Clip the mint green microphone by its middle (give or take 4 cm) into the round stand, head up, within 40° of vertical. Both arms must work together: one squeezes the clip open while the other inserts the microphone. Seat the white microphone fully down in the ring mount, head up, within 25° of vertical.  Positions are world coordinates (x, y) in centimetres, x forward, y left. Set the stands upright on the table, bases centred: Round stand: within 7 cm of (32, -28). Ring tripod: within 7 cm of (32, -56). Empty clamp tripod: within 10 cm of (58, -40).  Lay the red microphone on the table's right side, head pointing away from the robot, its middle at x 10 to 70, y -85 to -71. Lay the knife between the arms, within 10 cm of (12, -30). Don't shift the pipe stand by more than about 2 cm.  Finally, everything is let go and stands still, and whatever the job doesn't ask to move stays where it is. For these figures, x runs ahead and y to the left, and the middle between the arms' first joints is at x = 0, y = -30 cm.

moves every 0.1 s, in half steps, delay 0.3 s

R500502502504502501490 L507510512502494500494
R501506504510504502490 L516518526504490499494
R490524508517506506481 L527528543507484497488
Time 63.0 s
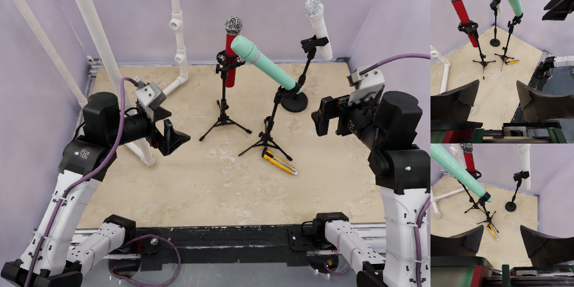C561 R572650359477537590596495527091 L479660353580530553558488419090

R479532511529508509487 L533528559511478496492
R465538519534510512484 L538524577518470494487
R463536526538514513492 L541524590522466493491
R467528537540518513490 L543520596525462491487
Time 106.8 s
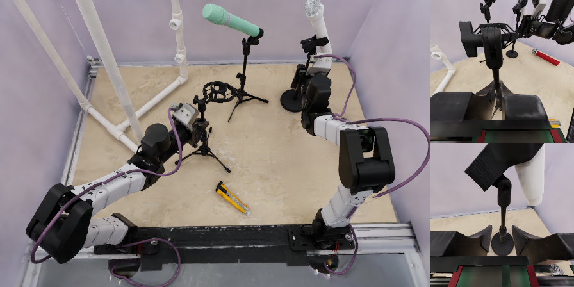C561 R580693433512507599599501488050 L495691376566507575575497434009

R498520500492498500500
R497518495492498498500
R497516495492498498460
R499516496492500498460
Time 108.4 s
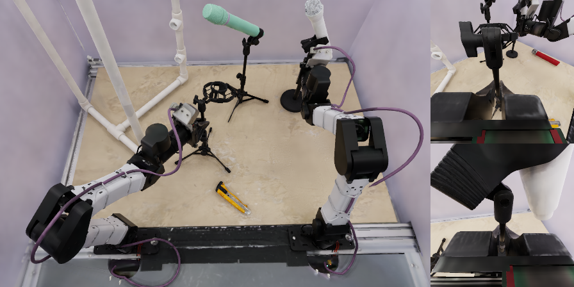C561 R581695438512509599599500488010 L495690376566507575575497434009

R501422496 L627490493493510504492
R503380495 L644538501487508511492
R507336497510500500491 L645558505487506513492
R511300498518500500491 L642538508492504508492
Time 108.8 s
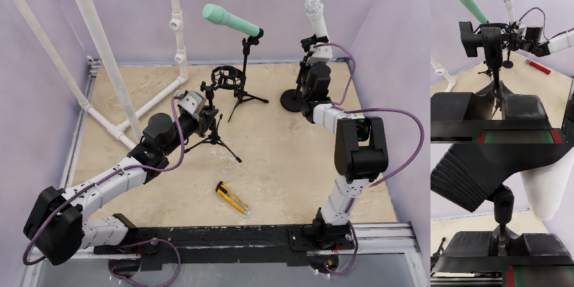C561 R581695439512515598599499488010 L508671375570498571571498430009

R514262501529500501491 L640512508497502503492
R516240504541500501491 L640498508500502500492
R519216508553502500491 L640498506500504500492
R516212510564502500491 L631508504500504502492
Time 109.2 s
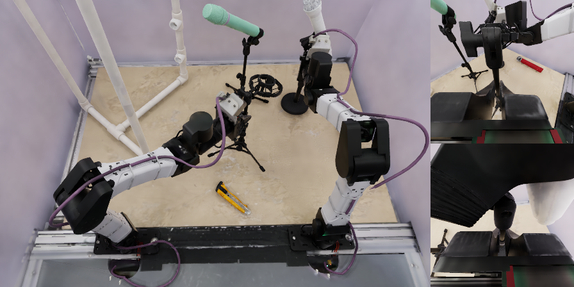C561 R580695438511531594599497489010 L530680374575506566566498425009

R514218509566502501491 L622518504499504504492
R506236508566500501491 L608542494498508508492
R487252503564496500491 L598566484498512510492
R481272504562496500491 L567586479497512512492
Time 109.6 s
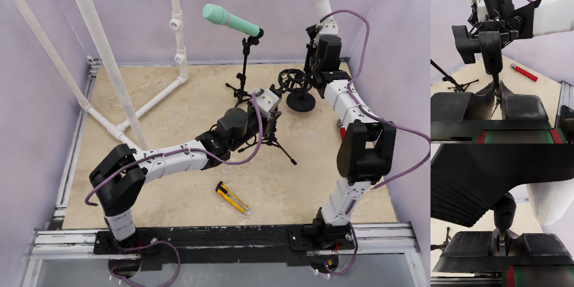C561 R585685438513538592599497488010 L551676376576502566566497425010

R481284504564496500491 L549598474497514514492
R480288506564496499491 L538598468497516514492
R484288509566496499491 L527584471497514512492
R489286510568498499491 L509554486501508506492
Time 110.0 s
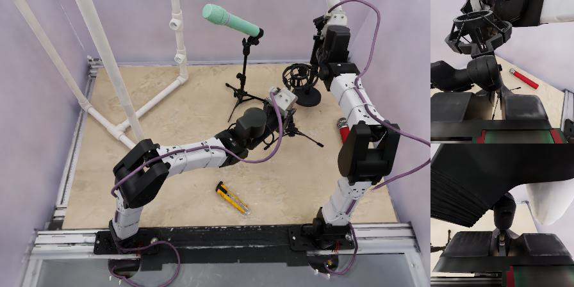C561 R587679438514539591599497487010 L561680379574501567567496426009

R493284511570498500491 L502554490498504508492
R493288511570498500491 L502554492498504510492
R494302509566500501491 L502554492496504509492
R495330511560500500491 L502554492495504511492
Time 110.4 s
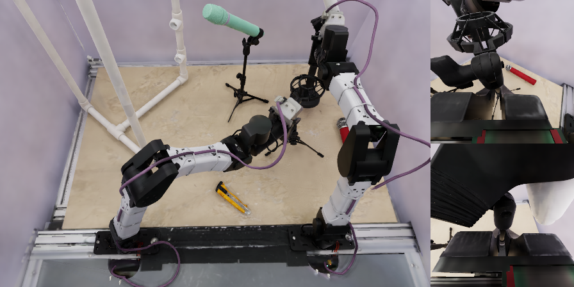C561 R585678438513540591599497488010 L565685376577502563563497423009

R498368516551500502491 L502554492495504511492
R501414523539502501491 L502554492495504511492
R504454526527502500491 L504554493495504511492
R504476526518502500491 L501552494495502513492
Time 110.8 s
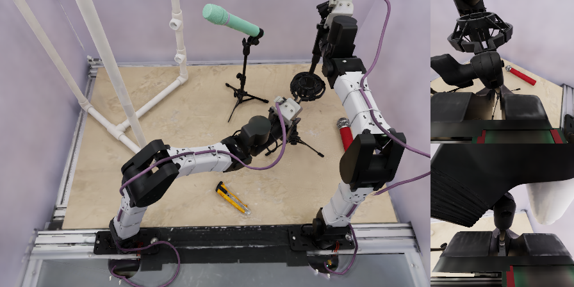C561 R584661436512526596599498489010 L565685376577501563563497423009

R503480523516502502491 L501552496492502515492
R503482523516502502491 L499552496492500515492
R501486521514500501491 L497550497491500514492
R501492521512500501491 L496550499491500514492
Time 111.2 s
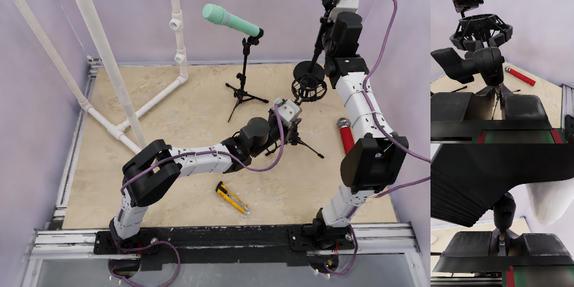C561 R584654437512518598599499488010 L566685375578498562562497422009

R500498516508500502491 L496548499491500514492
R501500515506500501491 L496548499491498514492
R500496510506500501491 L496548499491498514492
R501488504508500502491 L496548499491498514492
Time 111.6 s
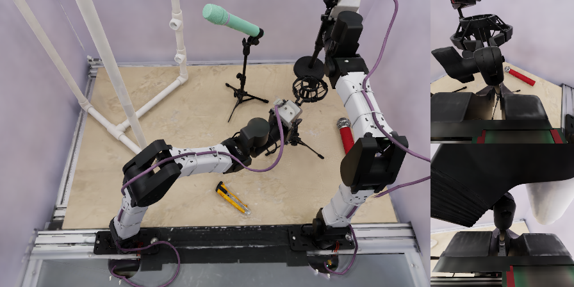C561 R584652438512514598599499488010 L566685375579498561561498421009

R501480502510500502491 L496548499491498514492
R500478500510500500491 L496548499491498514492
R500478500510500500491 L496548499491498514492
R500478502510500500491 L496536499490500516492
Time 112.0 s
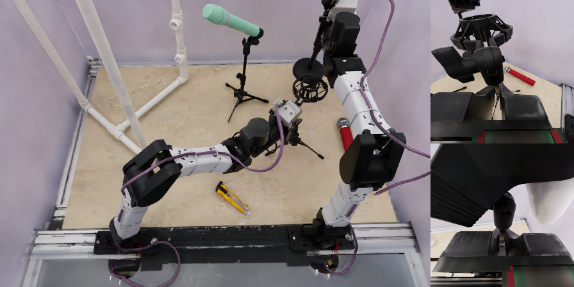C561 R584655439512515598599499488010 L566685375579498561561498421009

R500478502510500500491 L496524499490500516492
R500478502510500500491 L496506499487504520492
R500478502510500500491 L496486499484506523492
R501476502510500500491 L498486501484508525492
R501472502510500500491 L496484501482508525492
R500468502512500501491 L493488503482510525492
R500470502512500501491 L492490508482510525492
R500470502512500501491 L491494512483510521492
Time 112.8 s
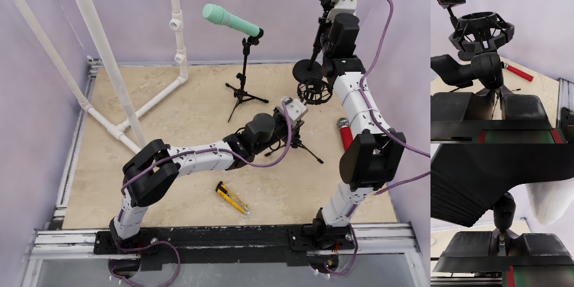C561 R584656439512516598599499488010 L568686373582507557557499418009

R501470502512500501491 L491494521486508517492
R500470502512500501491 L489498522489504510492
R500470502512500501491 L489506520492502508492
R500470502510500500491 L485512519495498505492
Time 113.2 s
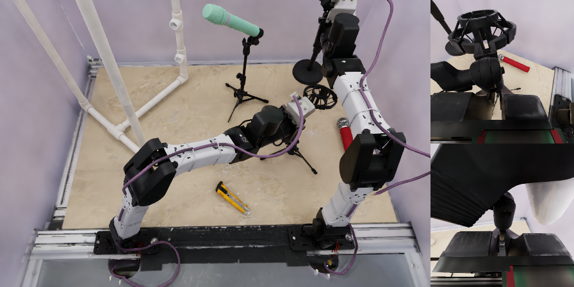C561 R584656439512516598599499488010 L569689371584523549550499414009

R500470502510500500491 L485520521497496505492
R500472502510500500491 L485520521497494505492
R500472502510500500491 L484520523497494505492
R500472502510500500491 L482518523497494505492
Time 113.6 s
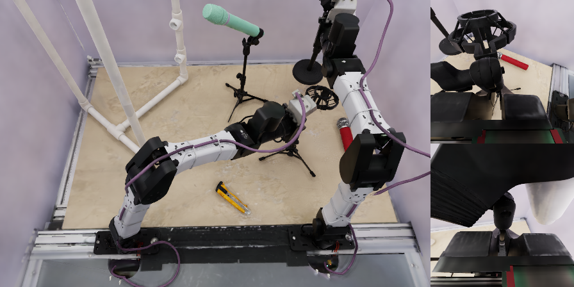C561 R584656439512516598599499488010 L570690371585526545547498412009

R501472502510500500491 L483518521497494505492
R501472502510500500491 L481518520497494505492
R500472502510500500491 L480518522496494507492
R500472502510500500491 L483518521496494507492
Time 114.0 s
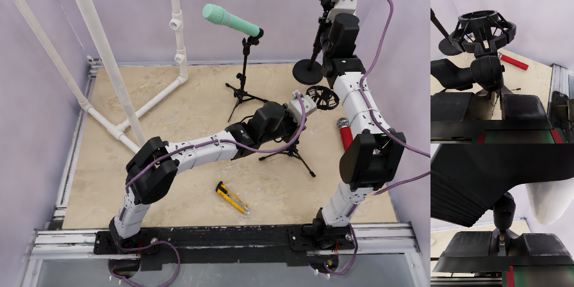C561 R584656439512516598599499488010 L570690371586525545547498412009

R500472502510500500491 L483518521496494507492
R501472502510500500491 L483518521496494507492
R500472502510500500491 L483518521496494507492
R500472502510500500491 L492518519497494505492
R500474502510500500491 L502520519499496506492
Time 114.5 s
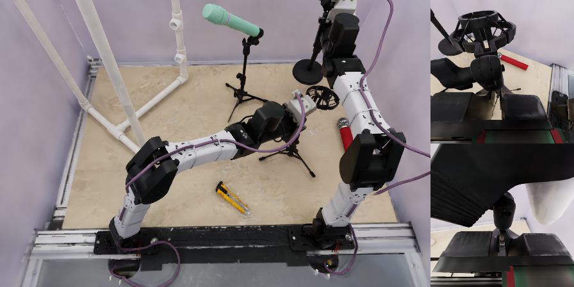C561 R584656439512516598599499488010 L570690371586525545547497412009

R499474504510500500491 L501520521499496506492
R499478504510500500491 L506520518498496508492
R499480506508500500491 L507516516500498508492
R501482506508500502491 L507516514500498508492
R501480506508500502491 L510514511501498506492
R501480506508500500491 L510512509501500506492
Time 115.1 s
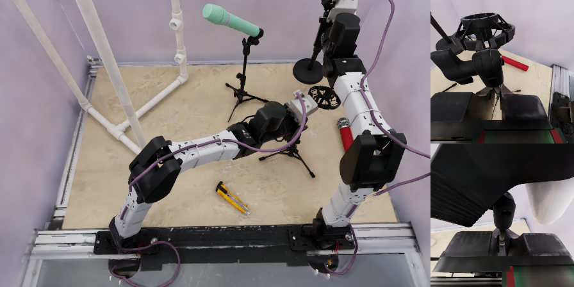C561 R584655439512515598599499488010 L572691372586524545547497412009

R499480506508500500491 L513512507503500507492
R499482506508500502491 L511510505503500507492
R501484506508500502491 L505506505503500507492
R501486506508500502491 L503506507
